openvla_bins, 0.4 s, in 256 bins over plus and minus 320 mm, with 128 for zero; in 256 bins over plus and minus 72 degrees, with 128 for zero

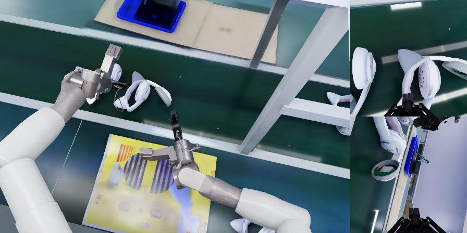R -6 -12 1024, -17 -76 62, -19 -59 -78, 0. L -209 -128 1140, 30 -8 95, 91 34 -26, 0. Camera 1091, 0 -42 -91

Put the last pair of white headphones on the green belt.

120 138 129 118 129 121 0 128 128 128 128 128 128 0
